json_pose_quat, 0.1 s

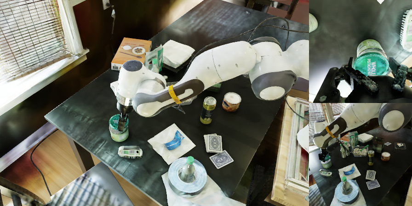R 786 261 84, 18 6 -98, -31 95 0, 86. Camera 356 819 955, 30 -61 -73, -90 -44 0
{"arm": {"position": [0.786, 0.261, 0.084], "rotation": [0.095, -0.157, 0.983, 0.016], "gripper": 0.086}}

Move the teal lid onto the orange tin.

{"arm": {"position": [0.738, 0.224, 0.131], "rotation": [0.091, -0.120, 0.989, 0.011], "gripper": 0.046}}
